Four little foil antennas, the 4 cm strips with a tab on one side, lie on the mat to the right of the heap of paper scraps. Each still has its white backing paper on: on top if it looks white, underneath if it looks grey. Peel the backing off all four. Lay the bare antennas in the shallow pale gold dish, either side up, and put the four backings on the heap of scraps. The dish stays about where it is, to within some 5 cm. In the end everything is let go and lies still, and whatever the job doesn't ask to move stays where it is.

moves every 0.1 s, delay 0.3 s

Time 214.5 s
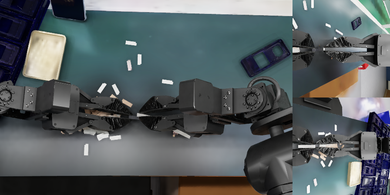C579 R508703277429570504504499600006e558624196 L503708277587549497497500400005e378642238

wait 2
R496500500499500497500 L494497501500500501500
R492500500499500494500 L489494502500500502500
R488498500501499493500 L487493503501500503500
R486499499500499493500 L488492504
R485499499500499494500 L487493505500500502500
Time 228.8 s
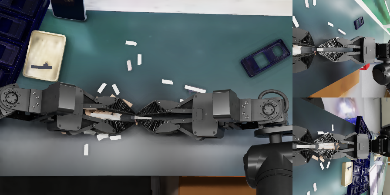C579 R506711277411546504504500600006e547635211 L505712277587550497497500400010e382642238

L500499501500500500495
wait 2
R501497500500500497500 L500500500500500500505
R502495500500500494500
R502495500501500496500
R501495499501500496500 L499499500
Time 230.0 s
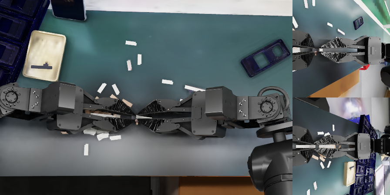C579 R507708277417555504504500600006e553630204 L505711277587550497497500400005e381642238

R501492498499499491500 L496496500
R501488500500500486500 L496492499
R501487500501499488500 L496492500
R499493499501499495500 L498496501
R499498499 L499499502
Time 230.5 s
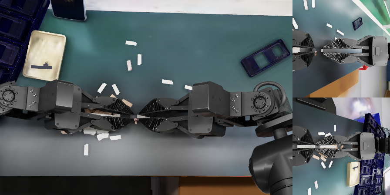C579 R508705277426568504505500600006e557625199 L504709277587550497497500400005e379641240

L499501501
hold
hold
hold
hold
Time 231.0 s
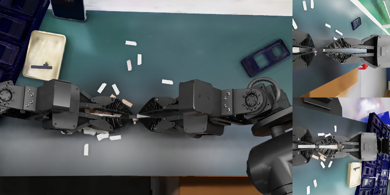C579 R508703276429571503504500600006e560622197 L503708277587550497497500400005e377641240

R497500501500500497500 L494498501
R493501500500500495500 L489495502500500502500
R489499499500499495500 L486492502500500503500
R491500497499499496500 L491491501
R491499498500499496500 L491493503501501501500
R491500498500499495500 L489495504500501502500
R488500498500499496500 L487495505500500503500
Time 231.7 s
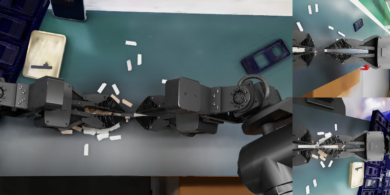C579 R505703277435576503505500600006e560622196 L499706278585552498497500400005e373640240

R488500498500500496500 L487494505
R488499499500500496500 L488494505500500502500
R487499499500499496500 L487495506
R489499499500499497500 L490494504501501501500
R489499499500499497500 L489496505501500502500
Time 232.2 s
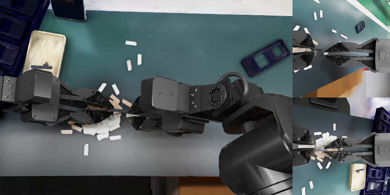C579 R502703276442581503505499600006e560622196 L492704280583556498497500400005e369638241

R490500499500500496500 L488497506
R488500499500499496500 L488497507500500502500
R487500498500499496500 L487498508
R487500498500499496500 L488496508500501501500
R487500498500499496500 L487497508500501502500
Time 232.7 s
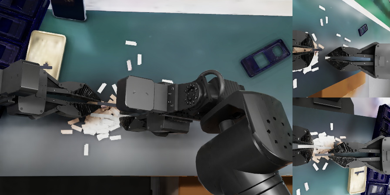C579 R498704276449586503505499600006e559623197 L486703283581559498497500400005e365636242

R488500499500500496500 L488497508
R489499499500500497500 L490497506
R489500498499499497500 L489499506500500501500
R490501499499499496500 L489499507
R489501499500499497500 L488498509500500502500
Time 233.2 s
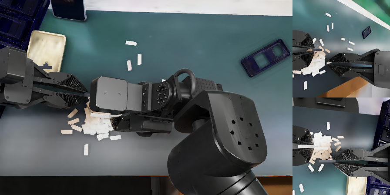C579 R494704276456590503505499600006e557625200 L480702287580560497497500400005e362633244

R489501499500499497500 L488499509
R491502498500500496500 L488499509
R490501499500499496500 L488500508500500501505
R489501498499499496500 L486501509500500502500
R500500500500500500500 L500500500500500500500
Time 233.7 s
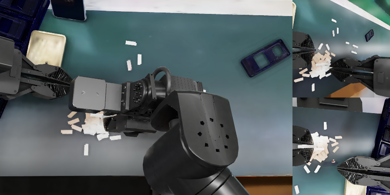C579 R491705276463593503505499600006e555628203 L475701291578562497497500400000e359632245

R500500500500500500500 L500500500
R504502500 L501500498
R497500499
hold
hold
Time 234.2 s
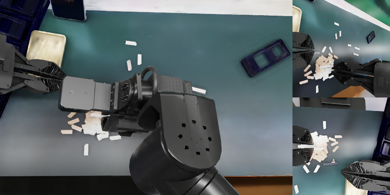C579 R490706276467594503505499600006e554629205 L472702292578563498497500400000e358631245

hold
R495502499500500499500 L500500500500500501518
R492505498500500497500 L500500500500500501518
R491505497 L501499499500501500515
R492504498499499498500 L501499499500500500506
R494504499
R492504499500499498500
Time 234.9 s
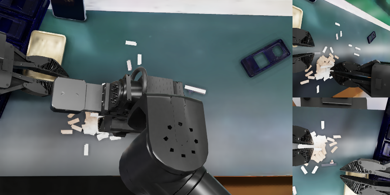C579 R488707275469595503505499600006e552631206 L472701293578563497497500400016e358631245

R495504498
R496502498499499499514
R499501499499500499513
R499501501500500500510
hold
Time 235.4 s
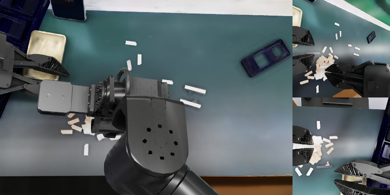C579 R486708275472596502504499600007e550632208 L472702293578563498497500400017e358631245

hold
hold
hold
R500498499
R500496499
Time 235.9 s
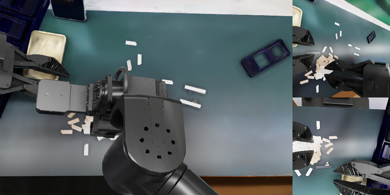C579 R485708275472596502504499600017e550633209 L472701293578563498497500400017e358631245

R500494500
R501495501
R501495502
R501494502
R501494502
R501494501
R501495501
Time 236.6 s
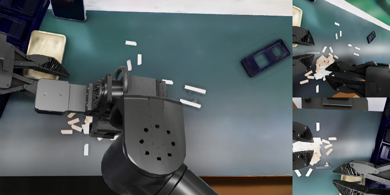C579 R485706275472596501504500600017e550632209 L472701293578563498497500400017e358631245

R501495502
R501494502
R501494502
R501496502
R501498501
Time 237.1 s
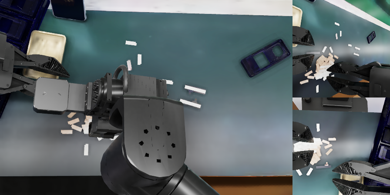C579 R485704275472596501504500600017e551632209 L472701293578563498497500400017e358631245

R502498501
R501499501
R501499501
hold
hold
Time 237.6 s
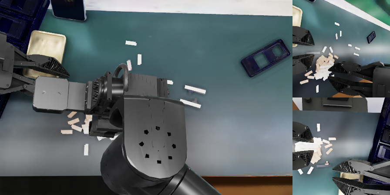C579 R485703275472596502504499600017e552631210 L472701293578563498497500400017e358631245

R527509509499504494500e505496503
R589523525497513483500e517486508
R641525537497521475500e526477511
R627513530498519479500e523479509
R561502514499510490500e510490505
R513501502500503498500
hold
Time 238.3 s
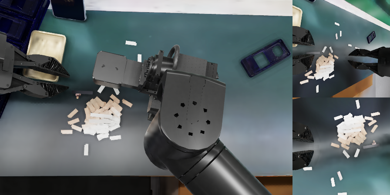C579 R528710285499600501525499597017e557627212 L472701293578563498497500400017e358631245

R499501499
hold
hold
L501505499500501506500
L502510497500501513500
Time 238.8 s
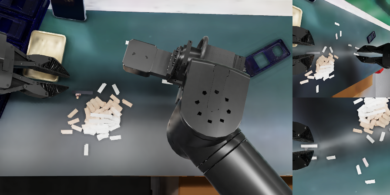C579 R531710286501600501528499596017e559625213 L472701293578563498497500400017e359631246

L507507497501501515500
L509506497502501514500
L508507497502501514500
L507508496501501515500
L507507497501501515500
L507506499501501513500
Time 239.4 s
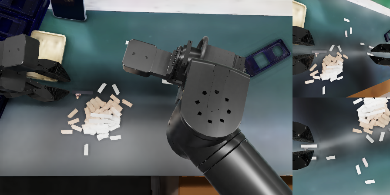C579 R531711286501600501528499596017e559625213 L472708291558581498497499400017e367630252

L505505500501501509500
L504504500501501504500
L501505501
L500505501
L500505501
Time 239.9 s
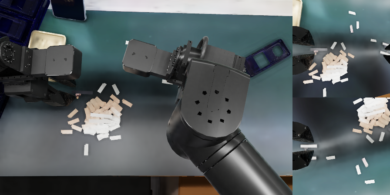C579 R531711286501600501528499596017e559625213 L474711289542591498496500400017e378629258

L501505500
L501505501
L501504501
L499504500
L498504500
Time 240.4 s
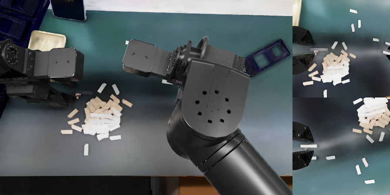C579 R531711286501600501528499596017e559625213 L475713290542591499496500400017e379630258

L498504500
L498504499
L497504499
L497504499
L497503499
L497503499
L497504499
L497504499
L498503499
L498503499
L497503499
L497503499
L498503499
L497502499
L496500499
L496500499
L497501500
L499501500500500500495
L499500500500500500495
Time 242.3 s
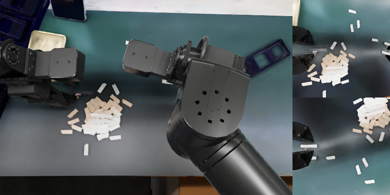C579 R531711286501600501528499596017e559625213 L474713290542591499496501400018e379630258

L499500500499500500492
L499501501500500500493
L499501502500499500494
L499500502500499500495
L498500501500500500495
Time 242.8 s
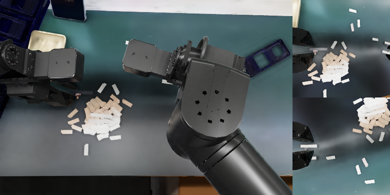C579 R531711286501600501528499596017e559625213 L474713289542591498496500400010e379630258

L499500501500500500495
hold
hold
L499494501500500500505
L500488501
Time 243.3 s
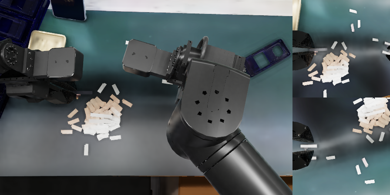C579 R531711286501600501528499596017e559625213 L474713290543590498496500400004e378629258

L499479503
L499472505
L499481506
L502491502
L503497498
L504497498
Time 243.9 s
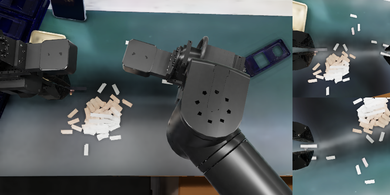C579 R531711286501600501528499596017e559625213 L471706292542591499497500400005e377628260

L504497498
L504497498
L504497498
L502498499
L502499500
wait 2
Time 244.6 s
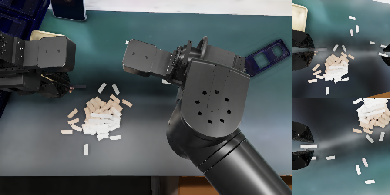C579 R531711286501600501528499596017e559625213 L472706291542591498496500400005e376627260

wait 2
L495499504
L491499508
L487500512
L489500509
L488501509
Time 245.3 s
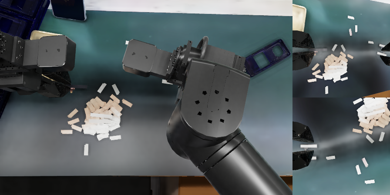C579 R531711286501600501528499596017e559625213 L471705292543590498496500400004e375627260

L488501509
L486502511
L486501511
L486501512
L489501509
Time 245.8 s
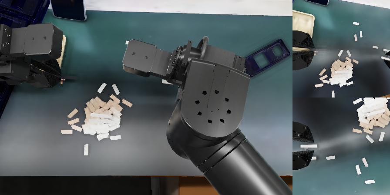C579 R531711286501600501528499596017e559625213 L466705297543590498496500400004e372625261

R500501500 L489502509
R500502500 L488503509
R500503499 L486503511
R500504499 L486503510
R500504499 L488503509
